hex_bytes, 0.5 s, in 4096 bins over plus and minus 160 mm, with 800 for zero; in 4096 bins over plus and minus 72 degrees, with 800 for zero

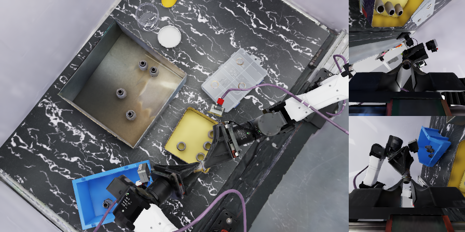R 91 814 -14, -94 1 -35, -3 99 12, 26. L 56 811 -35, 62 56 55, -27 -51 82, 26. Camera 1027, 0 99 14, 100 0 0

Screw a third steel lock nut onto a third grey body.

8097C97FC81C7F1982FFF7FD7FB7FF8007FF7FAFFF
